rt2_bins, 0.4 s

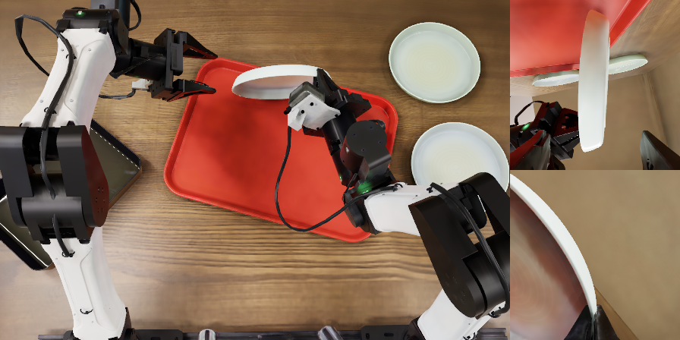R 438 -87 159, 97 25 -7, 21 -62 76, 3. L 449 102 152, 7 -85 -51, 98 -3 18, 56. Camera 29 31 901, 31 -1 -95, -2 -100 0

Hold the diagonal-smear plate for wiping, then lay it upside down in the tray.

0 128 128 128 128 128 128 255 128 111 122 111 120 129 103
